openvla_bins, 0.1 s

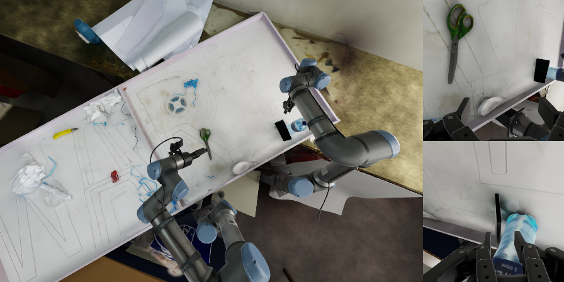R 508 -198 1042, -3 70 71, 86 -35 38, 33. L -53 68 887, 61 -19 77, 65 -43 -63, 87. Camera 1149, -1 -11 -99

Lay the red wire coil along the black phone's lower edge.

129 125 126 128 128 128 97 123 129 129 127 127 128 255
